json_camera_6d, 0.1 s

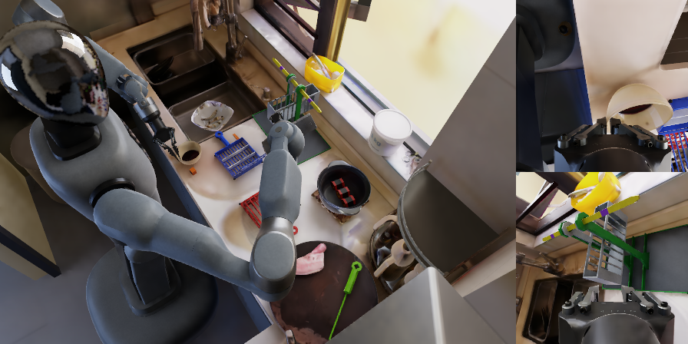R 71 -169 1247, -1 -31 95, 47 84 28, 34. L -298 -50 1406, 49 84 24, 83 -53 15, 6. Camera 1413, 0 -54 -84
{"right": {"position": [0.071, -0.169, 1.247], "rotation": [0.881, -0.454, -0.137, 0.474, 0.836, 0.276], "gripper": 0.034}, "left": {"position": [-0.298, -0.050, 1.406], "rotation": [-0.252, -0.130, 0.959, 0.834, -0.532, 0.147], "gripper": 0.006}}

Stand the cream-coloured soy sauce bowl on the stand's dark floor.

{"right": {"position": [0.071, -0.169, 1.247], "rotation": [0.881, -0.453, -0.137, 0.474, 0.837, 0.275], "gripper": 0.034}, "left": {"position": [-0.297, -0.051, 1.405], "rotation": [-0.250, -0.129, 0.960, 0.834, -0.533, 0.146], "gripper": 0.000}}
